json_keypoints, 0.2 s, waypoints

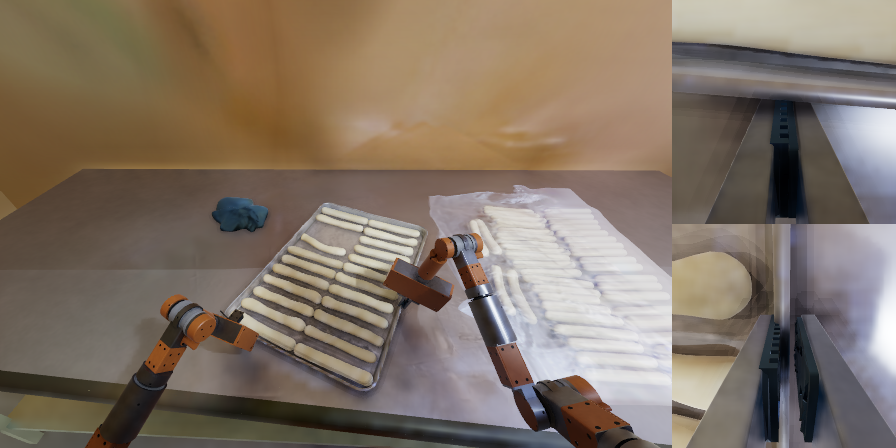R 546 -196 37, 20 12 -97, -42 -88 -20, 6. L 444 264 24, 31 -12 -94, -36 -93 0, 0. Base. Camera 57 0 730, 78 1 -63, 0 -100 0
{"right": {"points": [521.5, -210.3, 153.9, 551.6, -184.1, 40.0, 540.5, -207.2, 34.8]}, "left": {"points": [406.8, 279.1, 136.5, 440.9, 255.0, 23.5, 448.0, 273.7, 23.5]}, "base": [0.0, 0.0, 0.000]}

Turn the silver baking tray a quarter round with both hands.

{"right": {"points": [517.1, -207.0, 154.4, 545.5, -183.6, 39.7, 536.7, -201.1, 35.7]}, "left": {"points": [411.1, 283.1, 136.5, 446.0, 259.4, 23.7, 452.9, 278.2, 23.7]}, "base": [0.0, 0.0, -0.001]}
